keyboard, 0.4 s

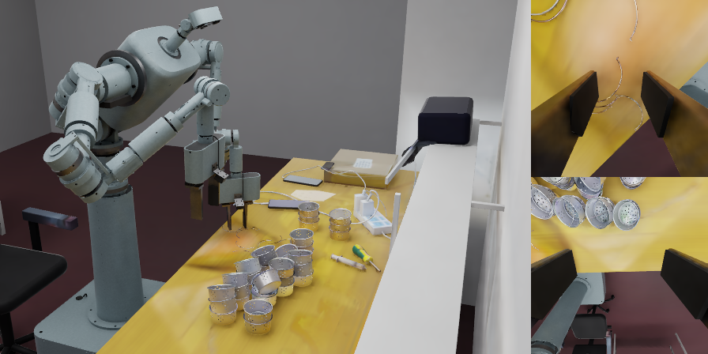R -152 590 1393, -3 100 1, -35 0 -94, 88. L -96 844 1844, 0 100 0, -97 0 -25, 45. Camera 887, 0 34 94, 100 0 0

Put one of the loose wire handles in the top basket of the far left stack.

L> d1 f11 s1 x7
